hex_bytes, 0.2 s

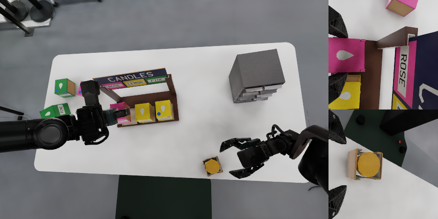R 110 808 -12, -60 76 -23, -36 0 93, 76. L -304 750 184, -2 93 36, 99 -3 13, 62. Camera 861, -15 96 24, 99 15 0

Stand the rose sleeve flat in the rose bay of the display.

80080080080080080031D7F585A87D80782C88C6AD
